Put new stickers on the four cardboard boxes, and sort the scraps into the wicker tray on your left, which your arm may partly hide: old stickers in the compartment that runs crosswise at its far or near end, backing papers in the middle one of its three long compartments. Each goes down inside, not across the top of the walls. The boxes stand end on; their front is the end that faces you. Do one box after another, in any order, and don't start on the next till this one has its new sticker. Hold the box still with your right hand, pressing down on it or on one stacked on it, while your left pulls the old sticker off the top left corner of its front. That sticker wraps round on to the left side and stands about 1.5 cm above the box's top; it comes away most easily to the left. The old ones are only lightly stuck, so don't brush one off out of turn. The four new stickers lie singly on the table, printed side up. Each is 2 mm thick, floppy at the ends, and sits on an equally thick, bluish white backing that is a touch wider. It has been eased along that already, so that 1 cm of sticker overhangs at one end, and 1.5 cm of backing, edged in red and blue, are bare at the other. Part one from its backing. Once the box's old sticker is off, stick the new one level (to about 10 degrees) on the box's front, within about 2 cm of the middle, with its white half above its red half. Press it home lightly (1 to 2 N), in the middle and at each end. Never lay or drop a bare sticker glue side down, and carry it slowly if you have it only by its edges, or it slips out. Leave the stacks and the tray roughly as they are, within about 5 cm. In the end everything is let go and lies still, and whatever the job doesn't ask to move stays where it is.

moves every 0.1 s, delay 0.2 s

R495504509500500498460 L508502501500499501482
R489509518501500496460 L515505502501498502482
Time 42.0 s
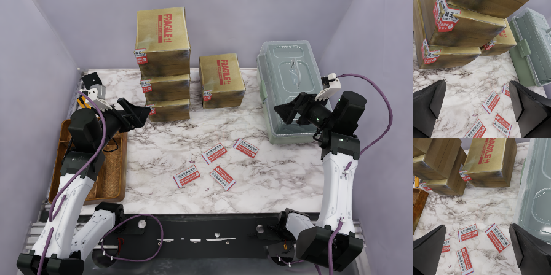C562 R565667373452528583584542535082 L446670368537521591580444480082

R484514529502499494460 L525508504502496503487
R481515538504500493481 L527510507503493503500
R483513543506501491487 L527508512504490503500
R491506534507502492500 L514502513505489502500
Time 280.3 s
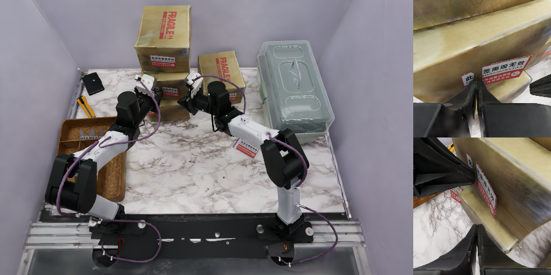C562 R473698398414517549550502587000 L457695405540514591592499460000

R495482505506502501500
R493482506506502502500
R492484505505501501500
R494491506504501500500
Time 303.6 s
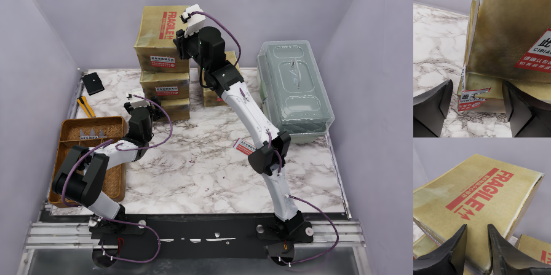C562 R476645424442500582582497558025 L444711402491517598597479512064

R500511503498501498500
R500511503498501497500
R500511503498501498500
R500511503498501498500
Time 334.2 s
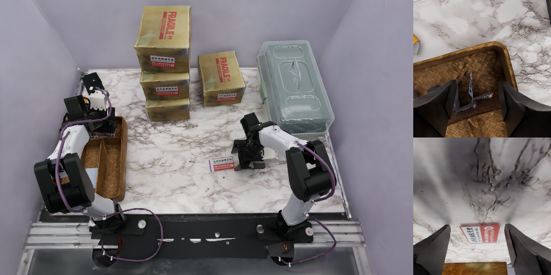C562 R534745353486599497514499401070 L402723386512571569599498484054

R498504498501497500500
R498504498
R499503499
R499502499
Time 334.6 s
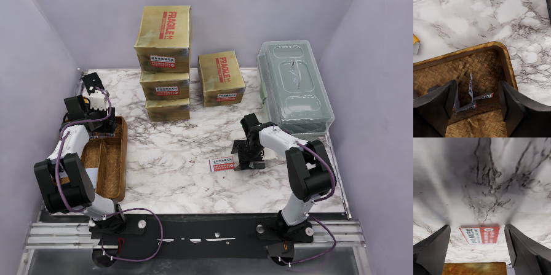C562 R534745353486599497515500401070 L402723386512571569599498484054

R499502499
R500502498
R500502498
R501502499
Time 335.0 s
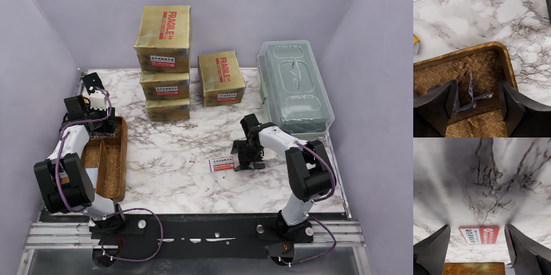C562 R534745353485599498516500401070 L402723386512571569599498484054

R501502499
R501502499
R501501499
R501501499
R501501499
R500499499
R499496499
R496491500
R495487501
R497488502
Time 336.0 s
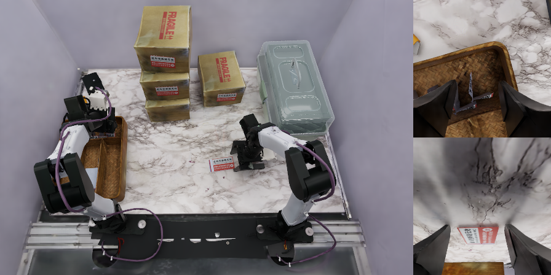C562 R533745353485599497517500401070 L402723386512571569599498484054

R499490503
R500493505
R501496505
R501498505
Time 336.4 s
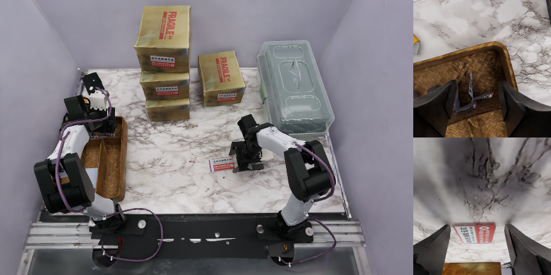C562 R532745352486599497519499402070 L402723386512571569599498484054

R502500505
R502502505
R502501504
R503501503
R503501503
R503501502
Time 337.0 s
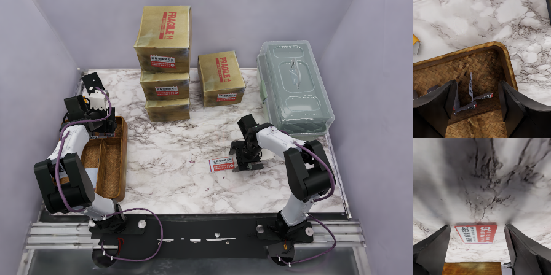C562 R532745352485599497518500402070 L402723386512571569599498484054

R503501502
R503501502
R502501502
R502501501
R502501501
R502501501
R502501501
R502501501
R502501501
R502501501
hold
R502501501
R502501501
R502498501
R503496502
R505491503
R506487504
R505488504
R504490503
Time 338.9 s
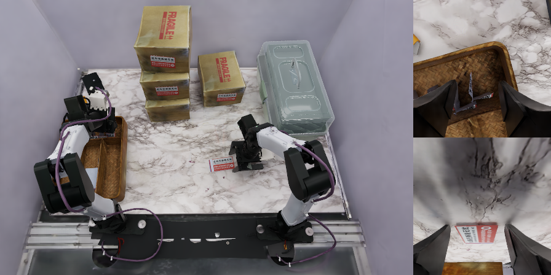C562 R532745353485599497517500401070 L402723386512571569599498484054

R501493502
R500496502
R499498502
R499500502
R499501502
hold
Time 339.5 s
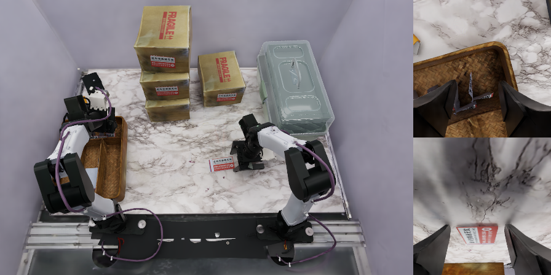C562 R533745353486599497516500401070 L402723386512571569599498484054

hold
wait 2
R500501500500499500476 L500492500
R500501500500499500476 L500485500
R500501500500499500483 L510476495501503498500
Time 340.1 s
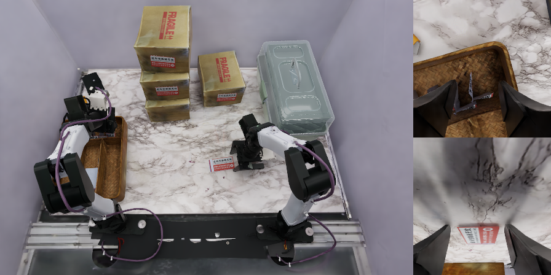C562 R533745353485599497516500401063 L402723386512571569599498484054

R501501500500499499494 L519465492504506495500
R501500500500499499494 L530467487506509492500
R501499500500499499494 L539473483507511489500
R501498500501499499504 L541484482505512488500
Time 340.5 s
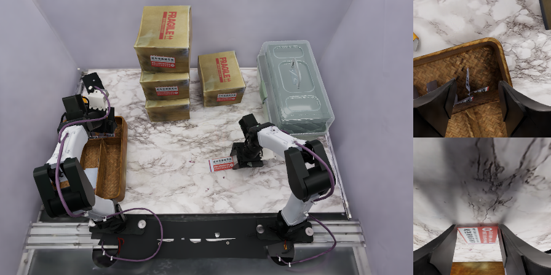C562 R532745353485599497516500401052 L405717383516570570598496482054

R500491500 L546495477502513486500
R501484500 L546498476502513485500
R501479500 L544498478502512485500
R498471498 L545494478503512485500
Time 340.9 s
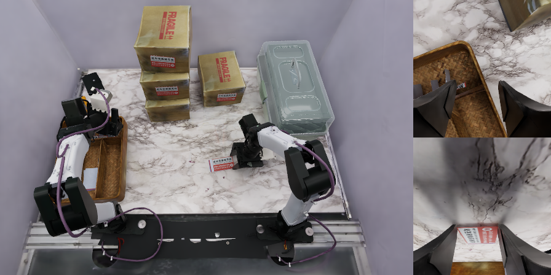C562 R532745353485599497516500401052 L416712378530563572595490470054

R494463497502498500500 L545490480504512485500
R490458498504498502500 L543491482505512486500
R478452495508495505500 L543490482505512486500
R468449491510493506500 L542490482505511486500
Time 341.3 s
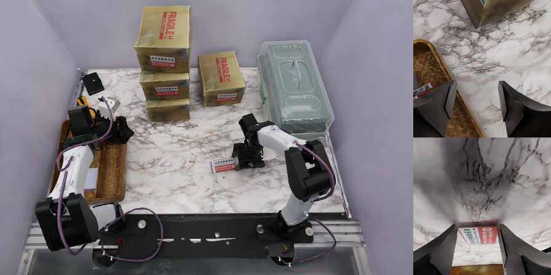C562 R534743351489599494516496401052 L428710371545556570589480459054

R461449488511492507500 L542490482505511486500
R458448495513490508500 L542489481505512486500
R457449503515490509500 L542488481505512485500
R460450509515490510500 L541489483504512486500
